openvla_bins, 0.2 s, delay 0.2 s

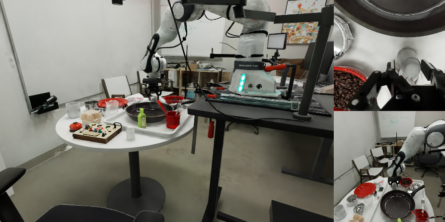R -97 -85 1371, 2 95 31, -99 -1 11, 54. Camera 430, 0 -95 -33

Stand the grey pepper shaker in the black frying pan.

128 128 128 128 128 127 153
